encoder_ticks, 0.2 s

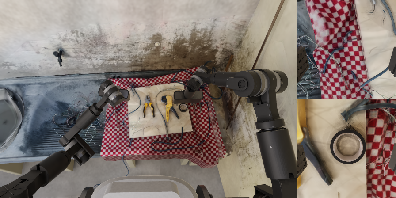R joints 18 98 -63 -70 136 39 49, 549 -215 176, 14 0 -99, 1 -100 0, 79. L joints -125 -100 138 -97 -11 115 -45, 565 152 220, 26 -4 -97, -14 -99 0, 80. Camera 28 -23 1285, 45 1 -89, -2 -100 -2
2247,3162,1333,1249,3597,2490,2606,79,627,912,3619,944,1925,3361,1531,80

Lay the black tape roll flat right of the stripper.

2258,3159,1338,1247,3602,2500,2600,80,627,912,3619,944,1925,3361,1531,80
